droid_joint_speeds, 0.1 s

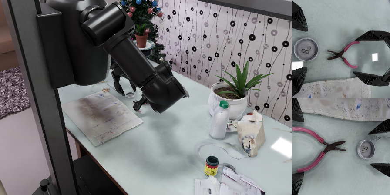R joints -29 -43 68 -116 -7 47 38, 288 -23 0, 0 51 -86, 100 0 0, 92. L joints 9 48 -23 -110 -1 14 -54, 294 129 20, 5 -70 -71, -100 -8 0, 70. Camera -358 -986 803, 48 70 -53, 82 -57 0

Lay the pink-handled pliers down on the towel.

[-0.01, -0.09, -0.04, -0.13, -0.04, 0.06, 0.03, 0.00, 0.07, 0.10, 0.11, -0.13, 0.10, 0.07, -0.03, 0.24]
